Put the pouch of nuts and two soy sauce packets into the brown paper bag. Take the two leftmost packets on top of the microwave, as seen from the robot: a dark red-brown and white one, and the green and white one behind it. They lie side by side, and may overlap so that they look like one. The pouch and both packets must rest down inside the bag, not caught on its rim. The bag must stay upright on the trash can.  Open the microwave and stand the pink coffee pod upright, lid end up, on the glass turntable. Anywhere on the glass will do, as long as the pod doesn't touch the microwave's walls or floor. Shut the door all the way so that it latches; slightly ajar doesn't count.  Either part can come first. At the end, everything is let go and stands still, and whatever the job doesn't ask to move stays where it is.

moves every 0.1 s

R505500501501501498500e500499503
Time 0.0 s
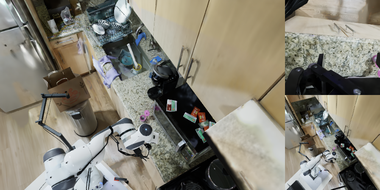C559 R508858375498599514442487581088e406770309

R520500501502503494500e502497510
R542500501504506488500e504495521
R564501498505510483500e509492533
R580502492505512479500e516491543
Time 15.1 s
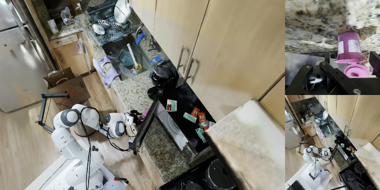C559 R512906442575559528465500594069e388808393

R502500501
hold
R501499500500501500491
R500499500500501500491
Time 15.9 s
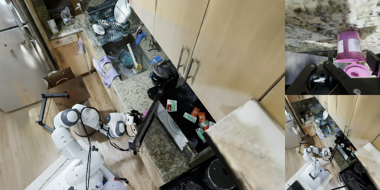C559 R513906442576558528465500594060e387809393

hold
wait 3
R499500499500500500460
R499500499500500500460
R499500499500500500460
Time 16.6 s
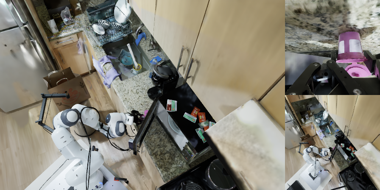C559 R513906442576558528465500594051e387809393

R499500499500500500460
R500500499500500500460
R500500499500500500460
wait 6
R496487501
R493473503
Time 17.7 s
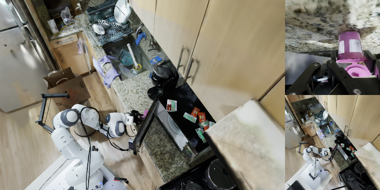C559 R513905442576558528465500594051e386808392

R493453503
R492438502499499502490
R492431499499499504490
R491431497499498506490
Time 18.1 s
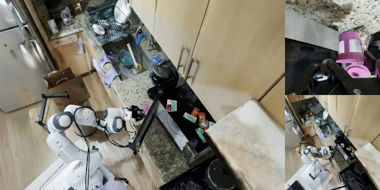C559 R512885444579554528466502594051e381800383

R491434495499498507490
R492437495499498508490
R493439496499497507490
R494440497499497507490
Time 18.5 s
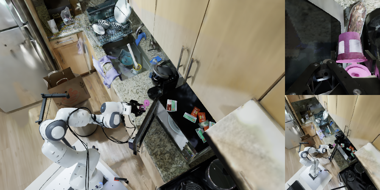C559 R511863443578556528466501594051e379787365

R496439499498497506490
R498436501498497505490
R500434503498497504490
R501432502498497503490
